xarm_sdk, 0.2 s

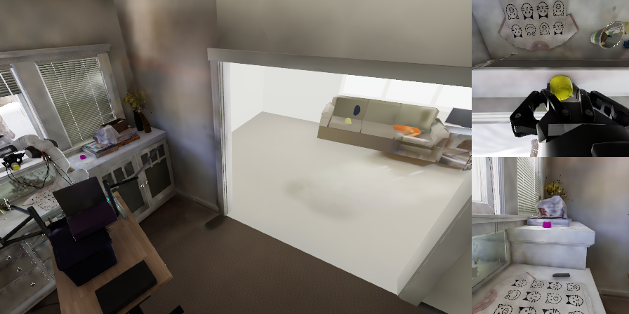R 652 344 304, 19 6 -98, -27 96 0, 55. Camera -2008 -5 1477, 63 -58 -52, -68 -73 0
arm.set_servo_cartesian([652.0, 344.1, 303.5, 179.9, 11.3, -164.2])
arm.set_gripper_position(527)

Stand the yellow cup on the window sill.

arm.set_servo_cartesian([652.6, 343.4, 300.6, 179.7, 11.2, -164.2])
arm.set_gripper_position(144)
